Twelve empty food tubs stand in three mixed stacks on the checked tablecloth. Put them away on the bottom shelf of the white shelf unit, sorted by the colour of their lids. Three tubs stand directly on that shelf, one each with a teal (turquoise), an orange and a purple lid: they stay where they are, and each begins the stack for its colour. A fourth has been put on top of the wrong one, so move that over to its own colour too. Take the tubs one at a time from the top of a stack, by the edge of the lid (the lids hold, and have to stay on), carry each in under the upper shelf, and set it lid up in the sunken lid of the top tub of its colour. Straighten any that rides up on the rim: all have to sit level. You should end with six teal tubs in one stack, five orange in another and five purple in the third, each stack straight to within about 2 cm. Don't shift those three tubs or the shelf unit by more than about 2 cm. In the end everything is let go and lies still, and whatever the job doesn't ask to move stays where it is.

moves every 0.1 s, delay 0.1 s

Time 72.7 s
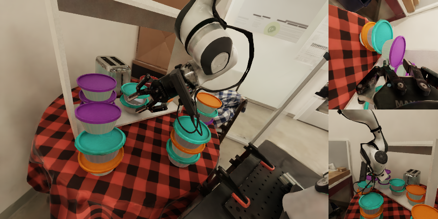C534 R486570347423562484436423508044e568430307

hold
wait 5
R495507499
R489515498
R481524497501501499500
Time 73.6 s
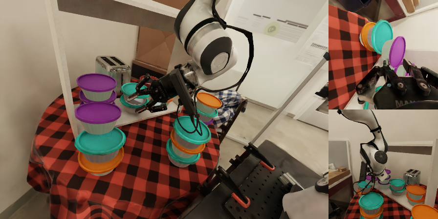C534 R486570347423562484436423508044e567430307

R474532497
R473532498
R475530499
R482523502
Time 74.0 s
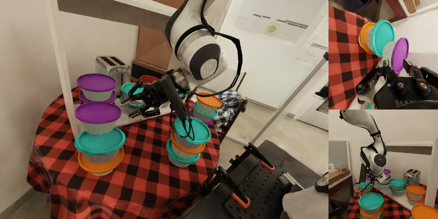C534 R480576345424562482436424509044e562434308

R488515504503501500500
R493509505503501500500
R495505504503502501500
R497504503503502501500
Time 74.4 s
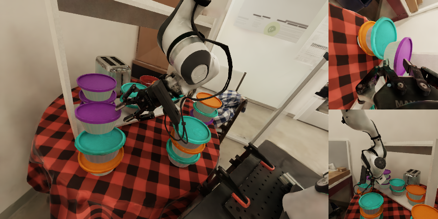C534 R477580345424563482435424509044e558438310

R498503503503502501500
R498504502503501500500
R499504502503501500500
R499503502
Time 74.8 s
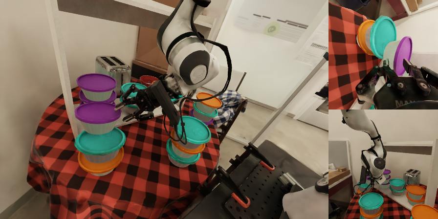C534 R476581345424563483436424509044e558438310

R500502502
R501500503501500500460
R501499503500500500460
R500499502500500500460
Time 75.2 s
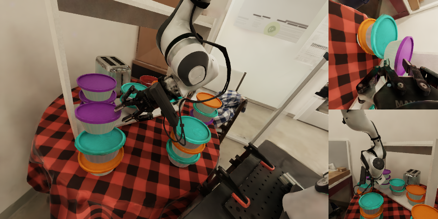C534 R476581346424563485436424507036e558439310

R500499500500500500469
R500500498500500500479
R500500498500500500489
R500500498500500500489
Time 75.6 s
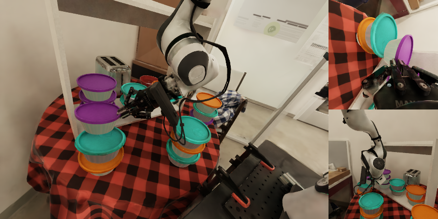C534 R476581346424563485436424508010e558439310

R500500498500500500489
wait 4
R501495497
R502491496
R504484491
R506478487
R509473481
R511469479
R509473484
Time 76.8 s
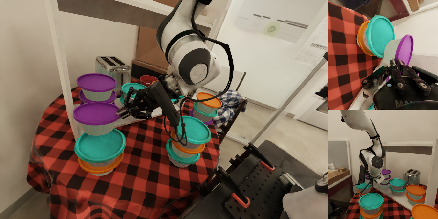C534 R477579343424564485435424507010e559437309

R507477489
R505482495
R504486498
R502488499
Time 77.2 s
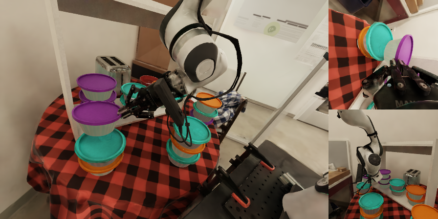C534 R478576340424564485435424506010e562433306

R502489499
R501489499
R501491500
R501494500
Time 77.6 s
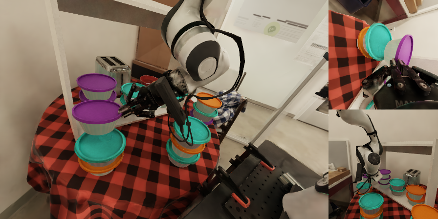C534 R478574340424563485435424507010e563432306

R500498500
hold
R499502500
R499502500
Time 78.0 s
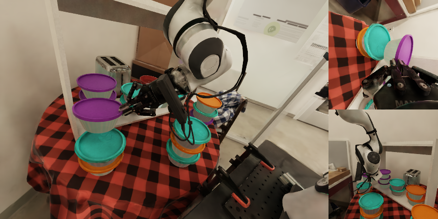C534 R479572340424563485436424507010e564431305

R499502500
R499502500
R499502500
R499502500
R499502500
R499502500
R499502500
R499502501
R499501501
